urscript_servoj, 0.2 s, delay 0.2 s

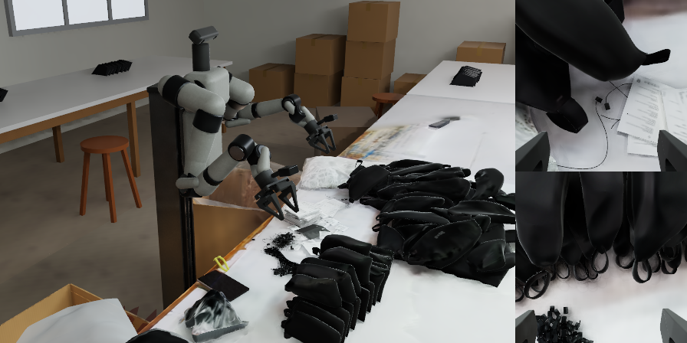R joints 18 9 40 -149 41 89 19, 428 -387 217, 65 -29 -70, -41 -91 0, 66. L joints 32 53 42 -145 64 61 -5, 447 297 197, 69 -24 -68, -26 -96 7, 58. Torso joints 659. Base. Camera 725 -1784 861, -25 91 -34, 96 27 0
servoj([0.3083, 0.1609, 0.7003, -2.6039, 0.7122, 1.5523, 0.3401]) # right
rq_move(67) # right
servoj([0.5543, 0.9285, 0.7391, -2.5292, 1.1194, 1.0618, -0.0865]) # left
rq_move(90) # left
set_torso([0.659])
set_base([0.000, 0.000, 0.0000])

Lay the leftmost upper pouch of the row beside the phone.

rq_move(63) # right
rq_move(86) # left
set_base([0.020, 0.001, 0.0018])
